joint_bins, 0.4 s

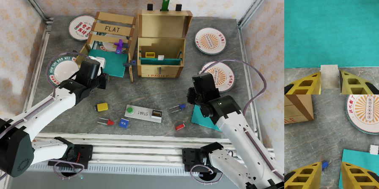R joints 20 63 46 -46 13 25, 258 -247 134, 49 -5 -87, -14 -99 -2, 28. L joints -21 83 47 -17 -9 -11, 345 179 98, 60 -10 -79, -15 -99 1, 26. Camera 10 -29 844, 32 2 -95, 3 -100 -1

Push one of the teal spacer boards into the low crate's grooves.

128 128 128 128 128 128 75 131 140 143 135 130 131 0
